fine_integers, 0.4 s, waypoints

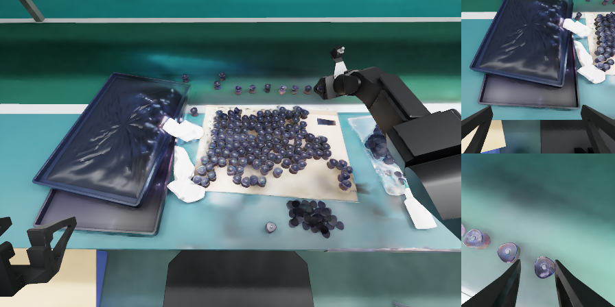R 755 -279 27, 65 24 -72, 35 -94 0, 38. L 277 323 200, 71 0 -70, 0 -100 0, 99. Base. Camera 218 25 522, 49 1 -87, 0 -100 -1
75489,-27949,2685,-27583,-4908,-11019,3791,27694,32264,19972,-28990,-29,-12067,9940,0,0,0

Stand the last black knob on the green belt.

70102,-26178,5255,-27256,-5588,-10972,3906,27709,32266,19987,-28977,-40,-12091,9930,0,0,17
